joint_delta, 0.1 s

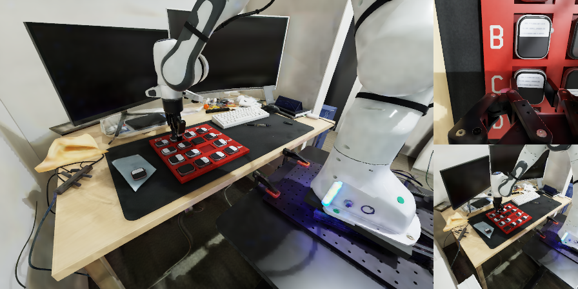R joints -4 31 19 -119 -18 148 -56, 564 156 29, 0 0 -100, -99 12 0, 41. Camera -3 475 368, 61 -60 -52, -70 -72 1

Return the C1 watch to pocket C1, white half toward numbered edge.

R504506497505496501503487
